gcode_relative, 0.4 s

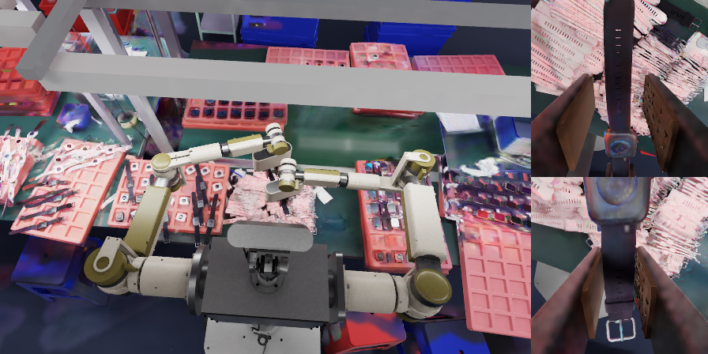R 384 -44 201, -1 0 -100, 41 -91 0, 19. L 500 11 228, -1 0 -100, 42 -91 0, 33. Camera -128 2 1357, 47 2 -88, 7 -100 1

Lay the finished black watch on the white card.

T1 G91 G1 X2.2 Y-5.8 Z-4.3 A0.0 B0.0 C-0.7 S13.9
T2 G91 G1 X0.9 Y0.6 Z1.8 A-0.1 B0.0 C0.0 S33.7
